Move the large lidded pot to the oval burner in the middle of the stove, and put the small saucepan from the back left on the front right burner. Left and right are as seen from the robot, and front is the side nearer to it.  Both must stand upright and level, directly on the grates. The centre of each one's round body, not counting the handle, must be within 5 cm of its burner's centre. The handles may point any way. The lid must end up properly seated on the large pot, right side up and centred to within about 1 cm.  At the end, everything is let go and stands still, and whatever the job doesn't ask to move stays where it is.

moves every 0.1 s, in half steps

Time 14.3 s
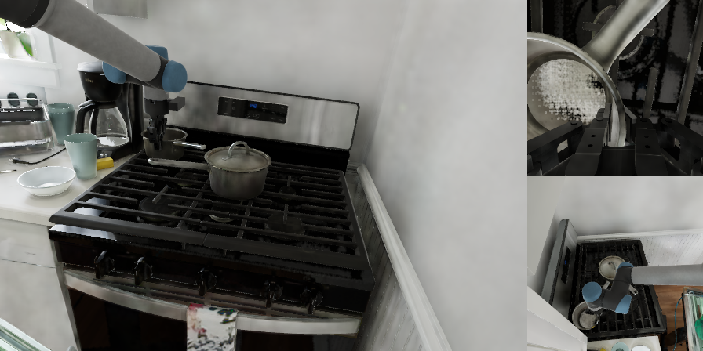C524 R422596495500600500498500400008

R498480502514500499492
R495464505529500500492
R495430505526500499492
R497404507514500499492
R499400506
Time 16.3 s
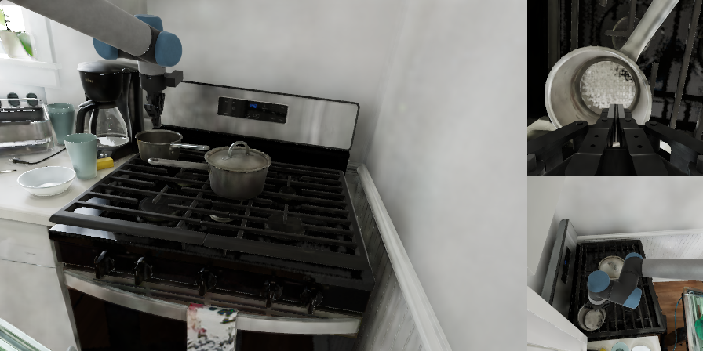C524 R421577496500599512498512401002

R503518456480480500540
R504546450477476499537
R505566458484482499524
R503584477492490500508
R502586489
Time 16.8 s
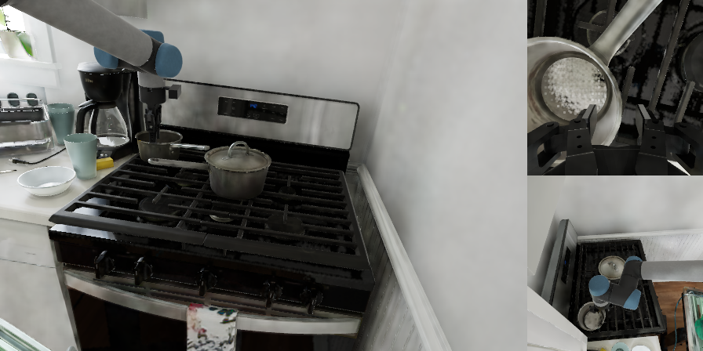C524 R422588488500600501511501401038

R502572498
R502558498
R502534498
R502522498
R502512498
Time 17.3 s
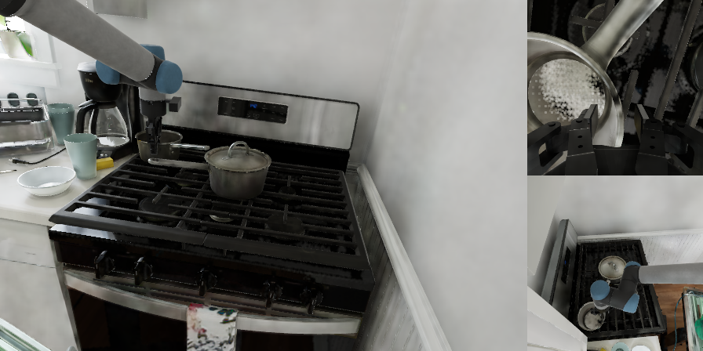C524 R422596488500600501511501401037

R502510498
R502510498
R502506498
R500504500
hold
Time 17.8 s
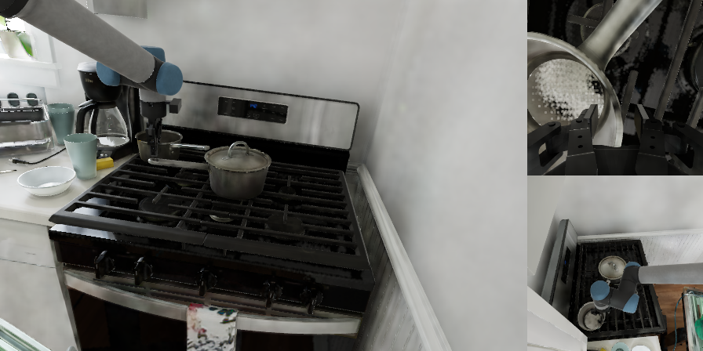C524 R422597488500600500511500401037

hold
hold
hold
R500498500500500500463
R500496500500500500463
R500496500500500500465
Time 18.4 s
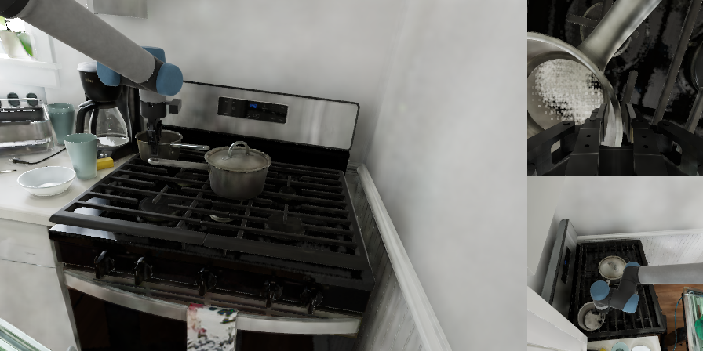C524 R422597488500600500511500401013

R500496500500500500481
R500498500500500500492
R500498500500500500492
R495488503506500501492
R490478508515500501492
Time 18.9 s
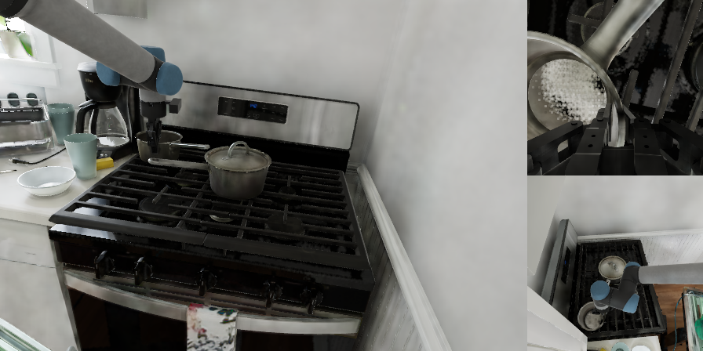C524 R422597488499600500511500401008

R484468514521500502492
R484464514523500501492
R490474510515500501493
R497484505508500500493
R502490502
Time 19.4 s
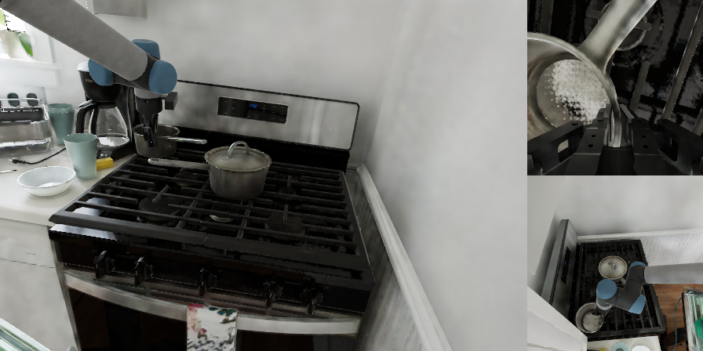C524 R419592490498599512511512401008

R500492502
R500490502
R500492502
R500492502
R500496502
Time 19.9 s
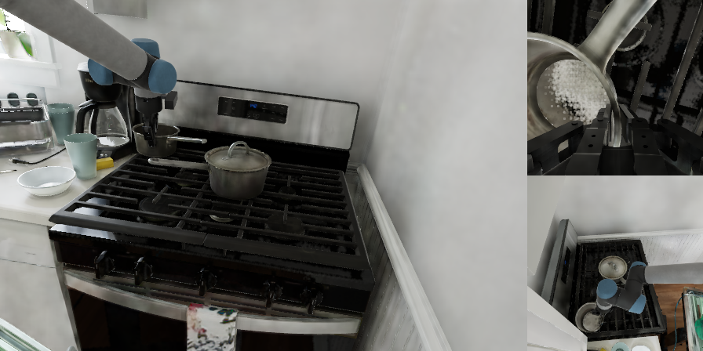C524 R419592490498599513511513401008

hold
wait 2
R505474497
R511448494500502500493
R520404488500504500493
R523378485
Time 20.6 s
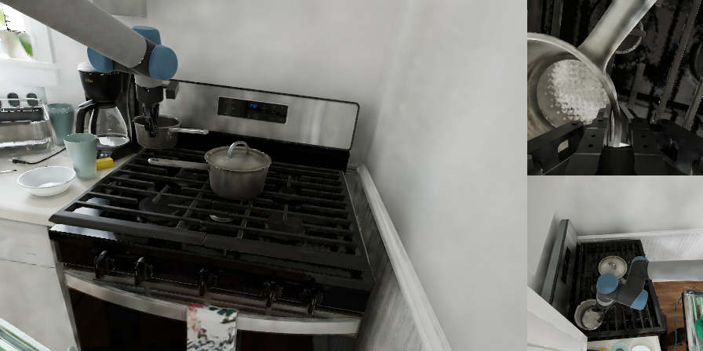C524 R421581489498599513510513401008

R534356478500506500493
R539352473
R564370456500510500493
R582388442500510500493
R609432424500516500493
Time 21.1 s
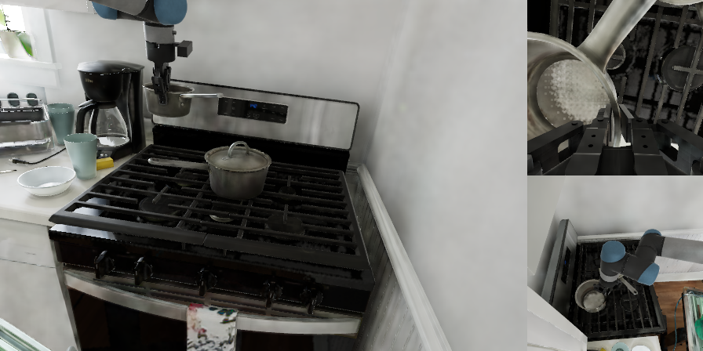C524 R434552479499599513504513401008

R619458415500516500493
R628488409500518500493
R628494407500516500493
R628502407500516500493
R628502407500516500493
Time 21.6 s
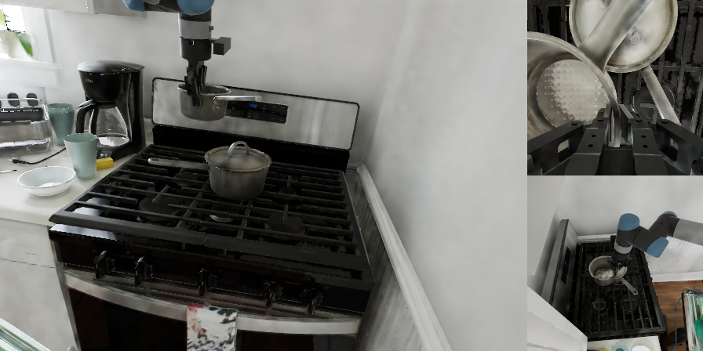C524 R463548459501599513491513401008

R626502408500516500493
R626502408498516500493
R626504408498516500493
R628506409498516500493
R628506409500516500493
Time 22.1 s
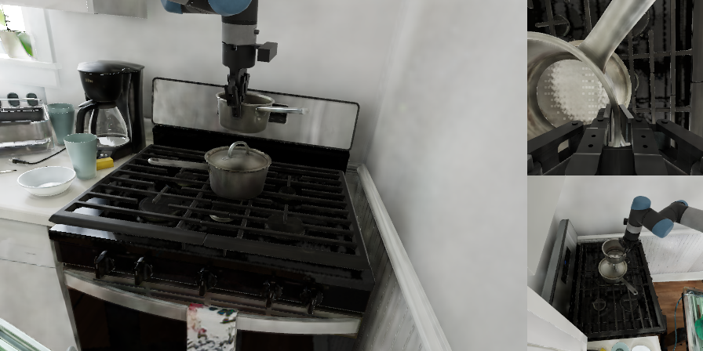C524 R491548438503599513478513403007

R630508409500516502493
R630510409500516502493
R630512409498516502493
R616544418498514502493
R605576425498514502493
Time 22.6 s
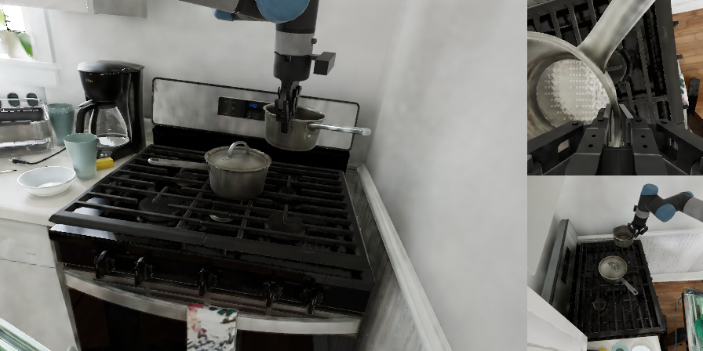C524 R519551419505599512467513407007

R564624454500508502493
R532648477
R502660498
R500652498
R498628500
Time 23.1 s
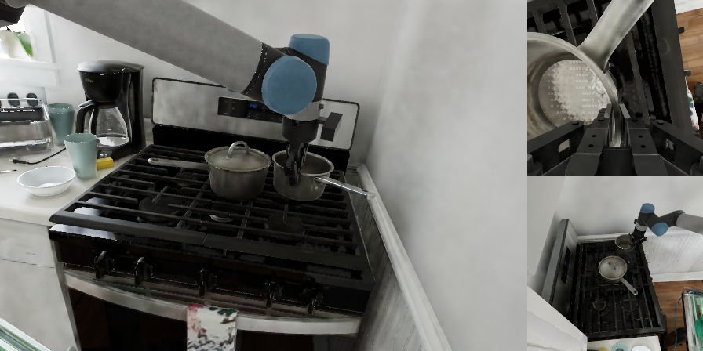C524 R525578414505599513464514408007

R496610501
R496580501497500503493
R496564501493500504493
R498538500493500504493
R498522502
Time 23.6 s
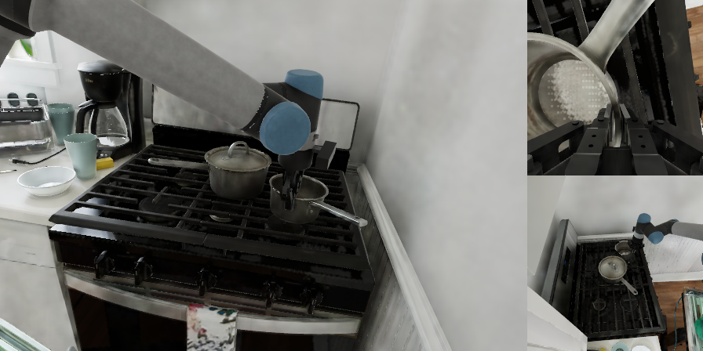C524 R525594414504599510464510407007

R498510502
R497510503
R497510503
R497510503
R498508502
R498504500
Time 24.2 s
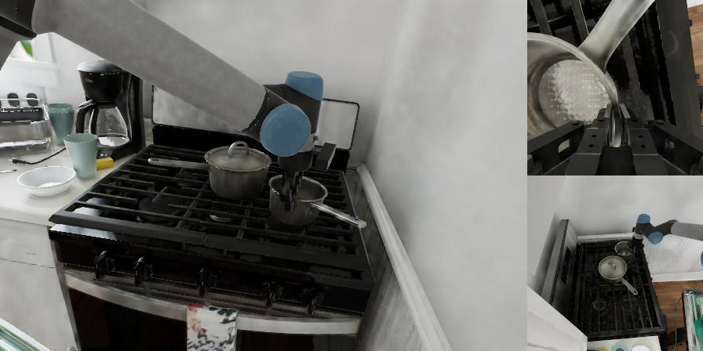C524 R524595414504600509464510407007

hold
hold
hold
R500502500500500500532
R500504500500500500532
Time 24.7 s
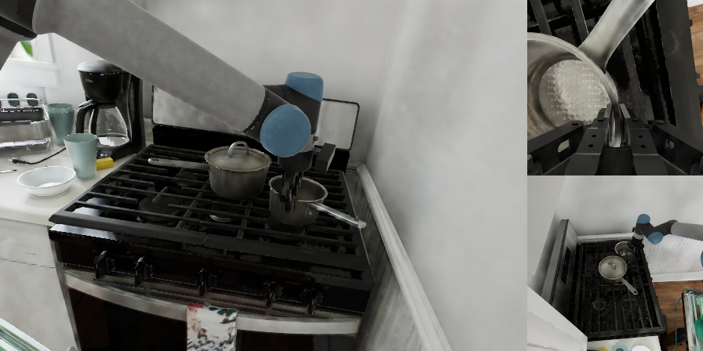C524 R524595414504600509464510407014

R500504500500500500531
R500504500500500500518
R498480498497500503507
R498454498493500504500
R497410497485500507510
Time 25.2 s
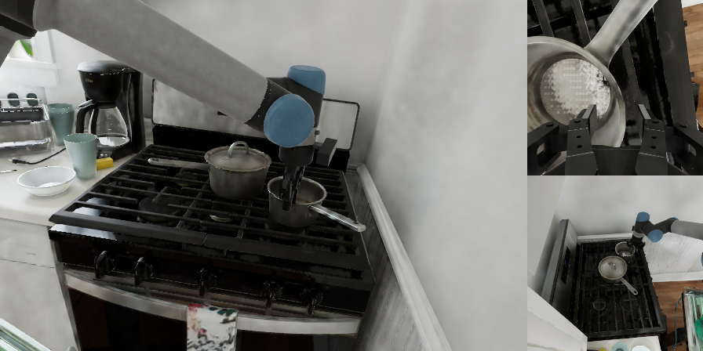C524 R524590414502600506464506407040

R498384492483500506508
R495366485489500504532
R491366477496500501525
R491388477500500500535
R495410478500500498522
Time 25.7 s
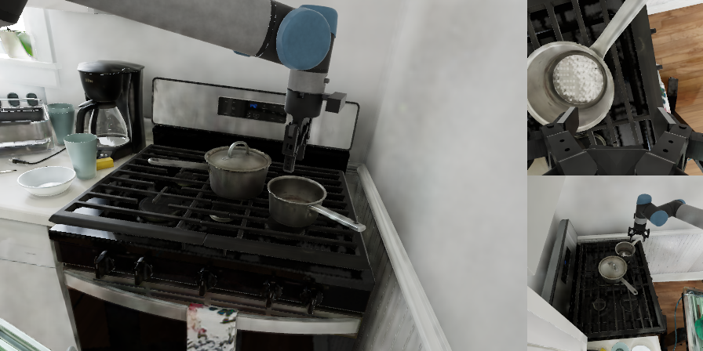C524 R523565411499600500464499407080

R499452486500500498510
R500476492
R501494496
R501494496
R501494496
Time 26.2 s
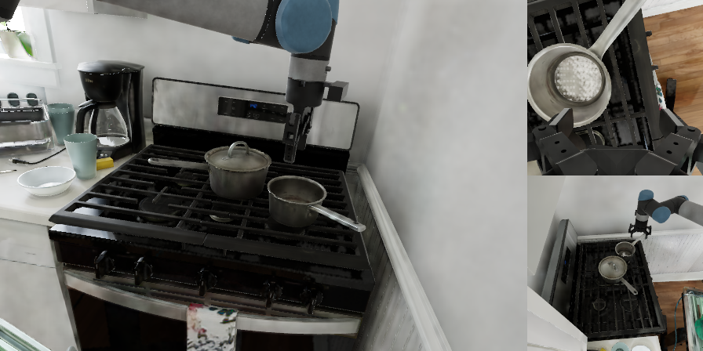C524 R523560410500600500464500407085

R502496498
R500498498
hold
hold
hold
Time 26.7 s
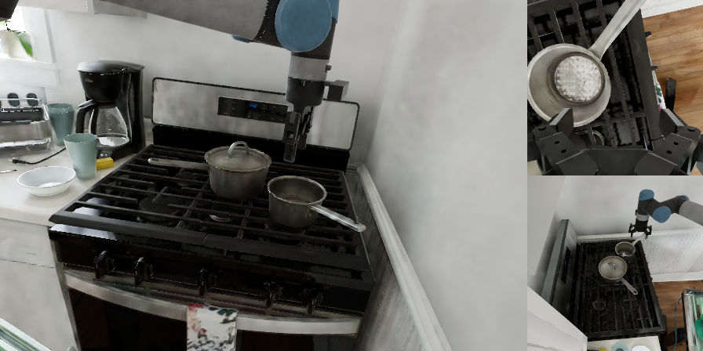C524 R522560410500600500464500407085

hold
hold
hold
hold
hold
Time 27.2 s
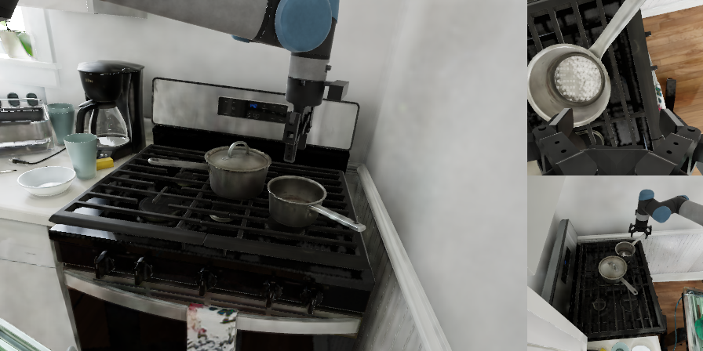C524 R523560409500600500464500407085

hold
hold
hold
hold
hold
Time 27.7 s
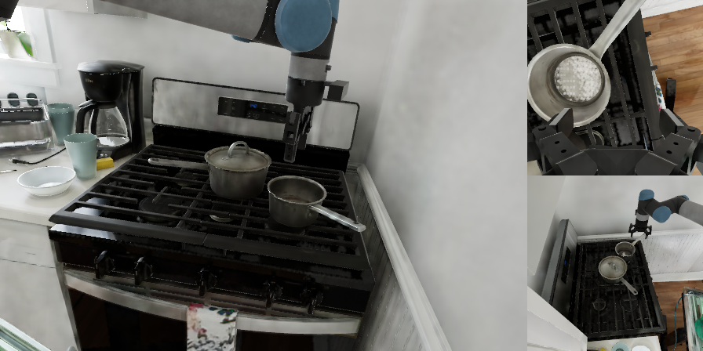C524 R523560409500600500464500407085

done
